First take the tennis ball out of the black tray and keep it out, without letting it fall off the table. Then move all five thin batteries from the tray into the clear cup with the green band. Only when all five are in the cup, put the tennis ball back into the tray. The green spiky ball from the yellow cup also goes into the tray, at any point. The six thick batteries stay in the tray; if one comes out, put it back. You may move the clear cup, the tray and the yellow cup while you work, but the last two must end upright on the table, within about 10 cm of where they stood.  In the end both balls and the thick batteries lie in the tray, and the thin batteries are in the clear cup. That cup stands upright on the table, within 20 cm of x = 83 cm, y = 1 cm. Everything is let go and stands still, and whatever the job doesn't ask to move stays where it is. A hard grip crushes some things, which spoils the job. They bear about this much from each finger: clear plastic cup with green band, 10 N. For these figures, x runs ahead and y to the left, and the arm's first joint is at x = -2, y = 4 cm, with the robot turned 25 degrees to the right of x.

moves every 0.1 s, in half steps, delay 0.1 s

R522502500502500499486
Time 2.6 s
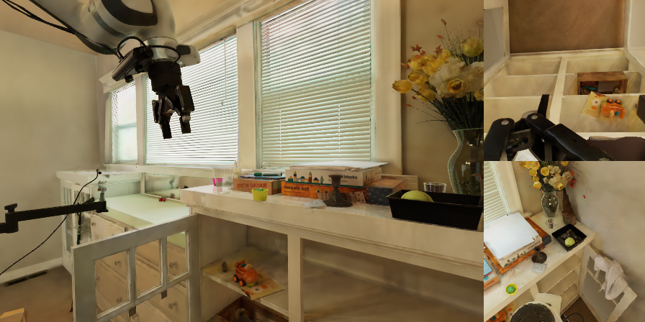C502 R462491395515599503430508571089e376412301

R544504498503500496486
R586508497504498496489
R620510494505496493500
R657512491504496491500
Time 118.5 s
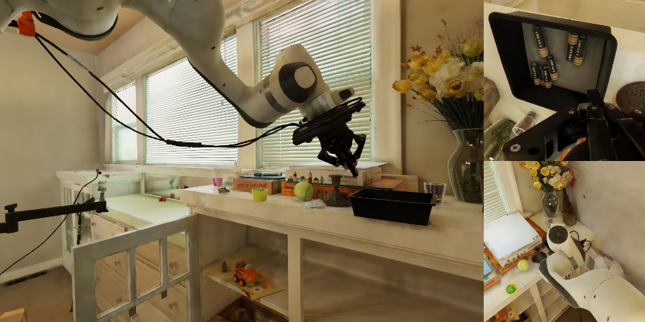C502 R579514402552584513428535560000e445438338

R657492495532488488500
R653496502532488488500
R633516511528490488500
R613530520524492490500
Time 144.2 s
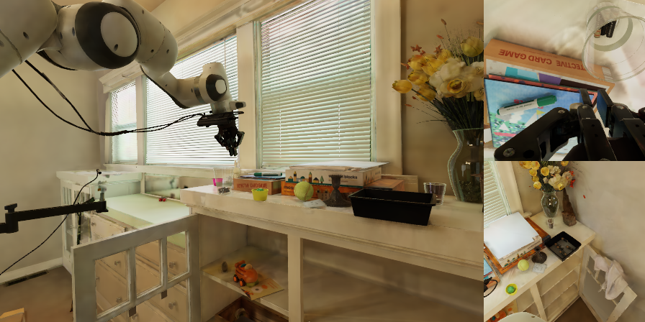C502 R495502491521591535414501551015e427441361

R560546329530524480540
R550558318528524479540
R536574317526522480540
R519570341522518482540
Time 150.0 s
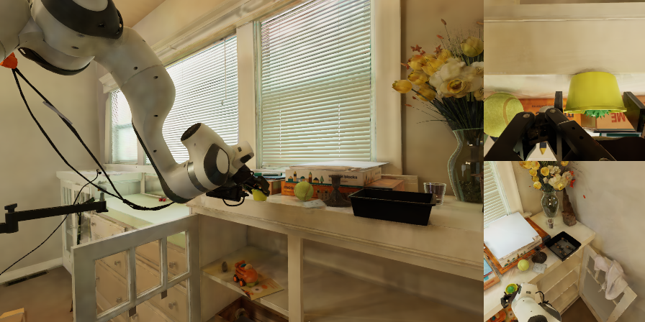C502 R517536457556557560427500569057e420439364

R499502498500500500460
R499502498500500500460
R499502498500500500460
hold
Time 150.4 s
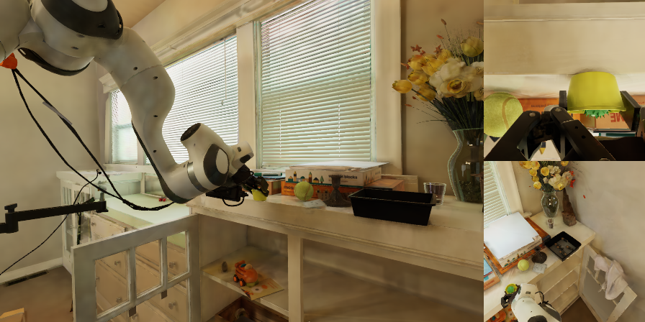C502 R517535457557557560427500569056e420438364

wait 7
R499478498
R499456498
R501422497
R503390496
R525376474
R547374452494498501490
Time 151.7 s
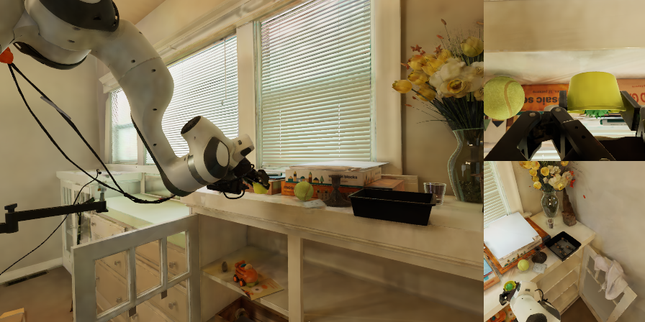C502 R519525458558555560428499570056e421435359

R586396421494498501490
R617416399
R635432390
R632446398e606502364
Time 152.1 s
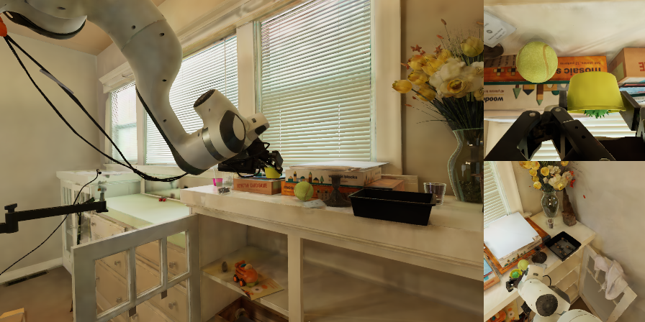C502 R533514445557557559428499569056e429429344

R604452426e584508386
R604452435e582520383
R583456456
R605454445
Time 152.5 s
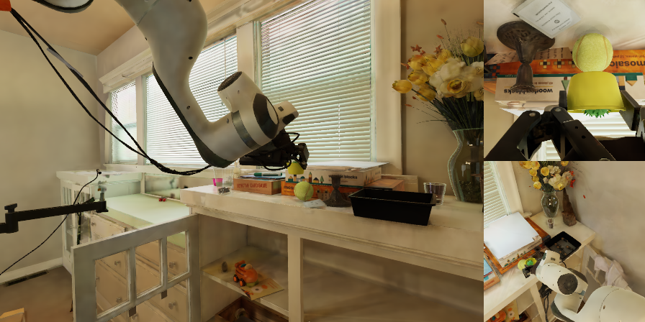C502 R548510431556558559428499570056e442431326

R622458432
R643460415
R664478413501500493490
R675498421501504493490e586600439
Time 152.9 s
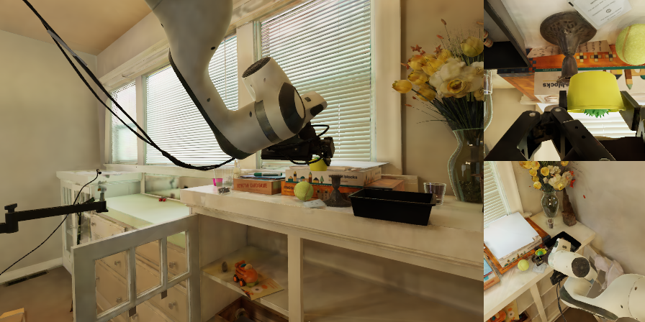C502 R563508420557559557429499571056e451438314

R670526446502508495490e580608486
R658542472500510496490
R636548486500508496490
R622546488497508495490
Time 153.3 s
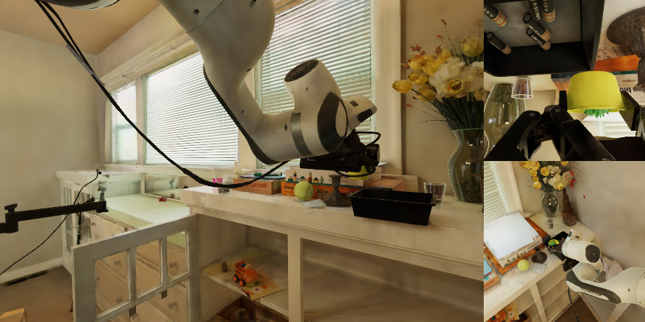C502 R586518411560558555434497575056e462453310

R600536486496506493490
R584526480496504493490
R565512478496502493490
R552500478496502493490
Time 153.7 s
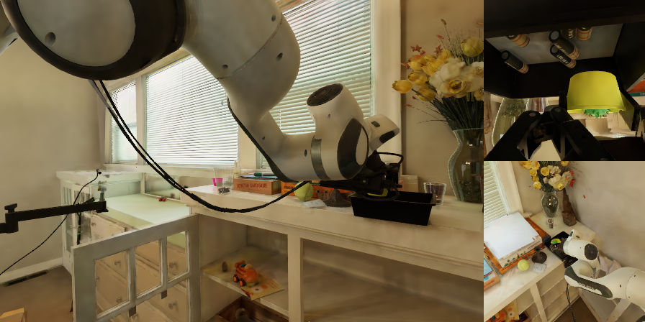C502 R594526410561558554435497576056e467462313

R539486485521524514490
R530476489545546536490
R523468493563564554490
R520464495573572560490
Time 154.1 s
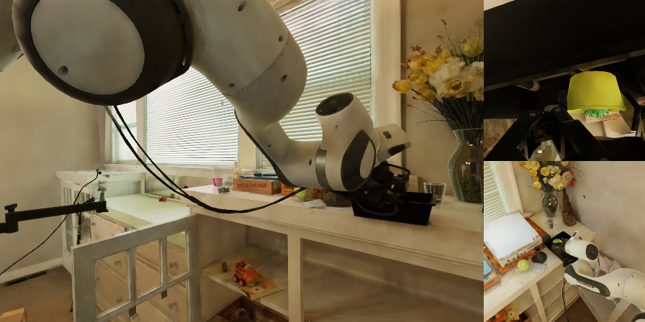C502 R597530409561558554452472583056e468466314

R516460492576576563490
R516458487577578564490
R513460485577578564490
R508462485578578566490
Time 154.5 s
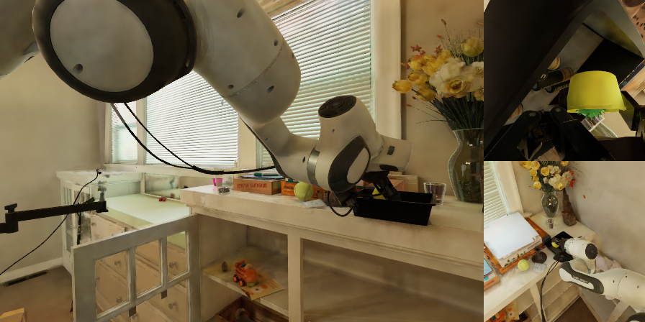C502 R598529410561558554502430572056e468465318

R505462484578578566490
R501464484577578569490e476452528
R500466482577578569490
R499462485579578568490
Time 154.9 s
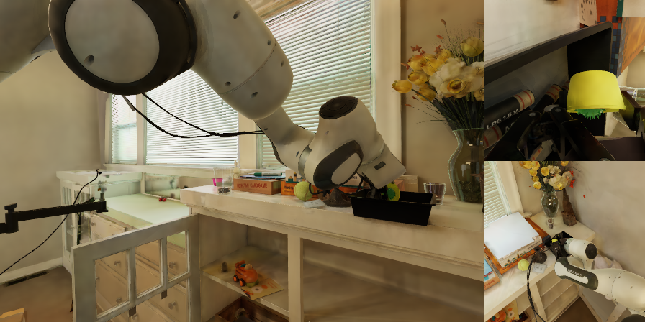C502 R599529410562558554552419527056e466463323

R497462486579578568490
R496464484579578568490
R498464483555554546490
R499464485530532525490
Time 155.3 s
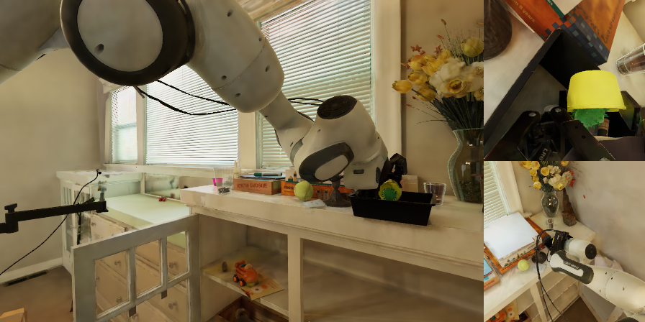C502 R599529410562558553577442473056e465461326

R500466487513514512490
R499468485504508504490
R498468487
R499468489
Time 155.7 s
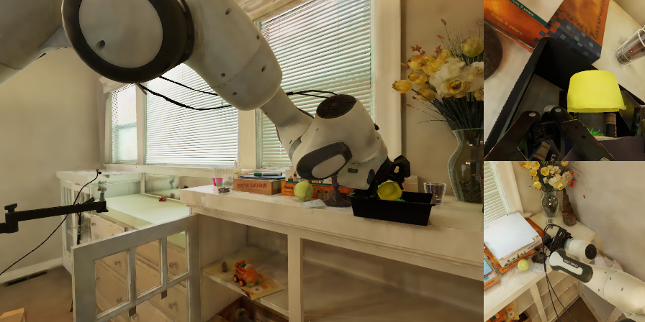C502 R599528409562558553578447466056e464460327

R496470491
R495480494
R494492496
R495502498
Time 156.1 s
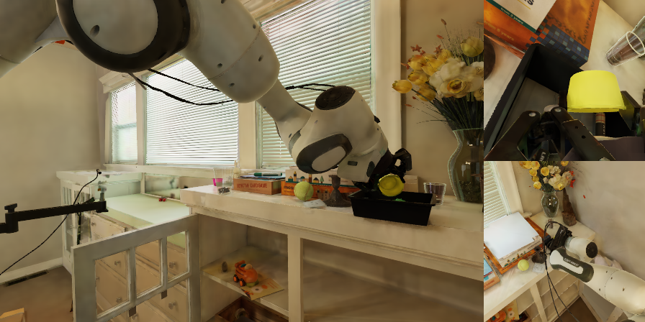C502 R599523408563557552577447465056e463457327

R497508499
R500508500
R503504501
R504500503
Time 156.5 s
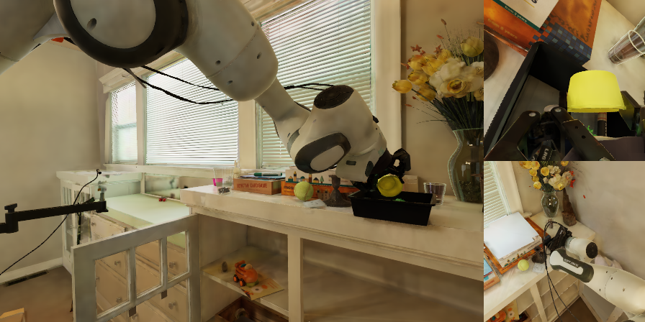C502 R599524408563558552577447465056e463457327

R504500503
R504500503
R505498502
R505498502
R505498502
R505498502
R504498500
R504500500
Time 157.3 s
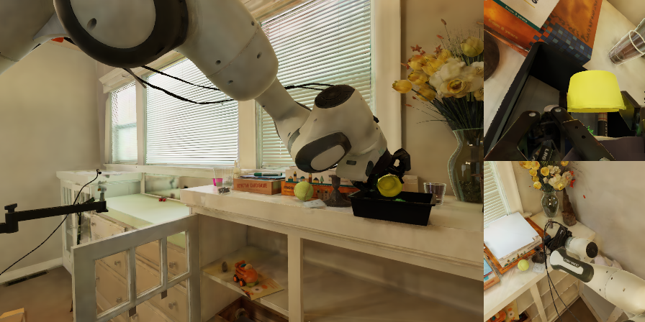C502 R599524408563558552578447465056e463457327

hold
hold
R502502504
R502502504
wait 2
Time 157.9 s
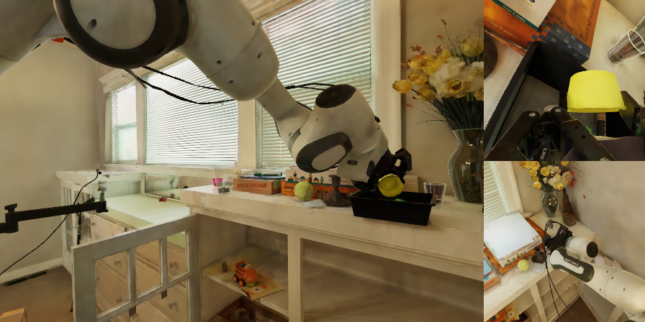C502 R599524407563558552578448465056e463457327

hold
hold
hold
hold
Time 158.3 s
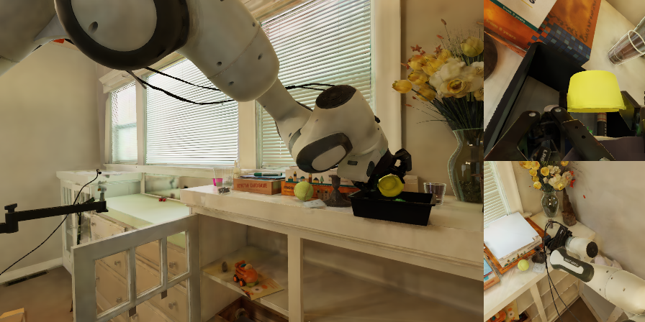C502 R599524408563558552578448465056e463457326

R500496500470472475490
R500490500441446449490
R499488498419426433490
R501488493410418424490
R497488490407414421490
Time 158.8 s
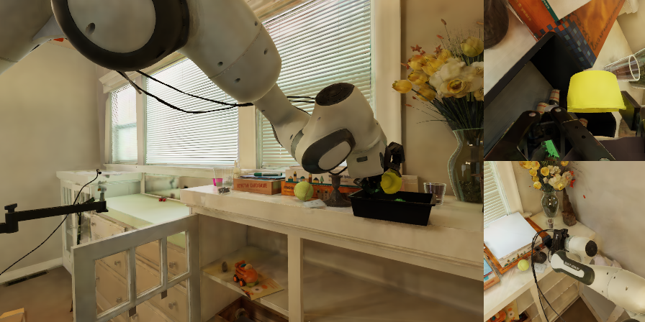C502 R599522409563557552561422511056e464458324

R496488493404412421490
R495488494402412421490
R495488498402410420490
R494486501402410420490
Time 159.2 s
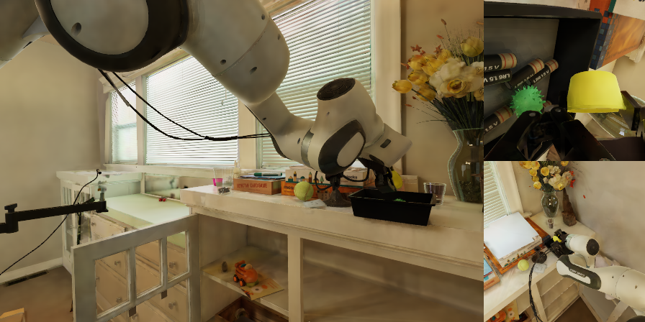C502 R599520408563557552509428569056e465459319

R496486502402410420490
R498486501402410420490
R499484503402410420490
R478480509431436443490
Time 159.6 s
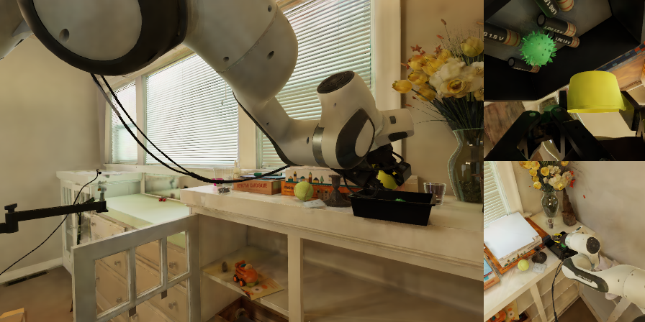C502 R599518407563558552451478584056e466460315

R457476517461462468490
R417468531481480485490
R378456539489488492490
R341446549493494495490e406350531
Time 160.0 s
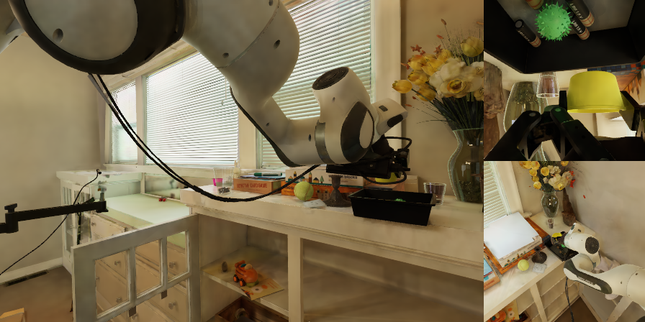C502 R592513413563556554436498577056e463454316

R319444546493498499490
R312458554492502502490
R316470557492504502490
R324490564496502502490
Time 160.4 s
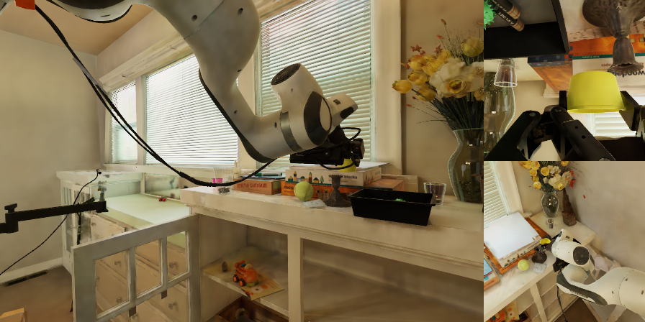C502 R571509426562557555434500575056e453442324

R330504572498500501490
R336516575501496502490
R342522577504496503490
R345526580506494504490
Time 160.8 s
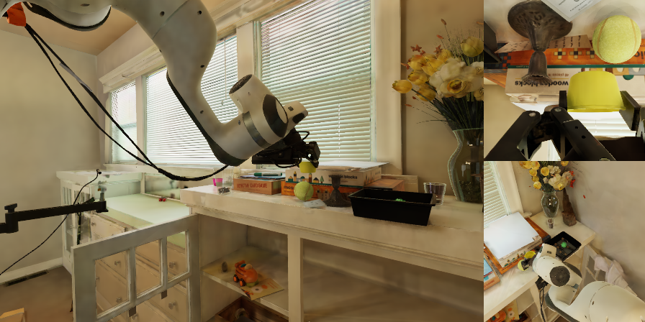C502 R548512442560558555431503572056e437433340

R350526580506494504490
R365532570505494502490
R382538559505496502490
R420554536
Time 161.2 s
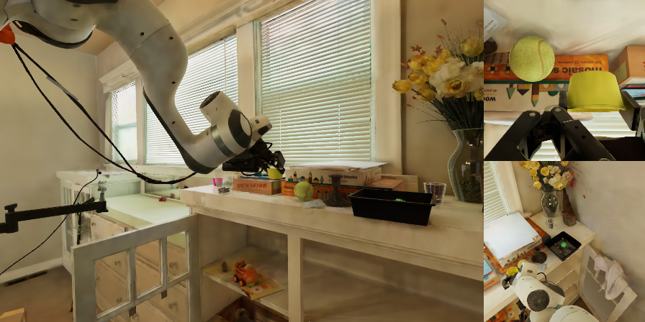C502 R525518458556559558428501569056e425433354

R452568515504498498490
R484570495e496532538
R503566483504500494490e511532530
R508550480504500494490
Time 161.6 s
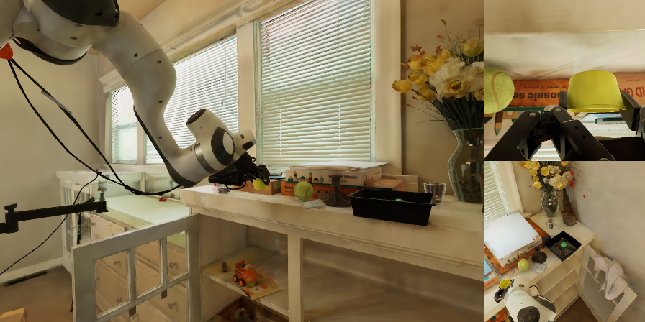C502 R519530462555559559427500569056e421437362

R505538484
R505522484
R508510485
R506506486
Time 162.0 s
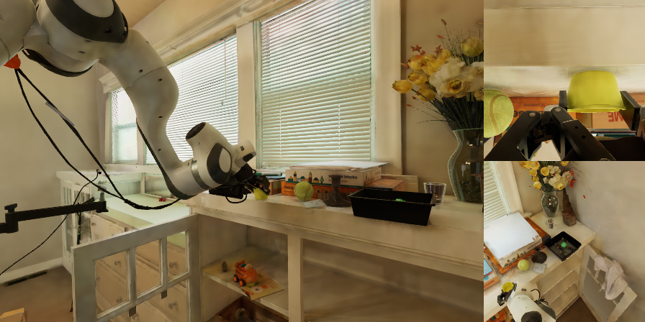C502 R518535462556558560427500568056e422440365

R506504486
R506504486
R506504486
R506504486
R506504486
R504506485
